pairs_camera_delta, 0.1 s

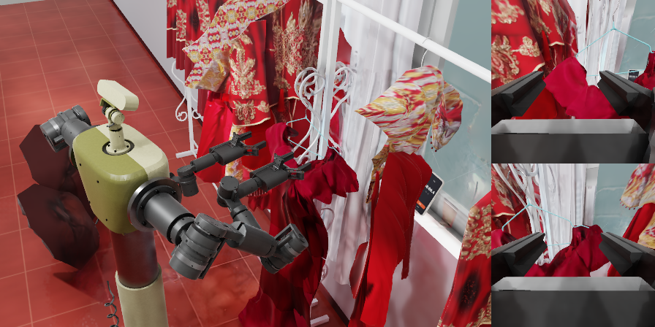R 200 -13 1913, 79 -38 48, 62 44 -65, 75. L 49 -98 2089, 79 -37 49, 61 45 -65, 76. Base. Camera 2298, 0 -83 -56

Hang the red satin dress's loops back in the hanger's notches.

done
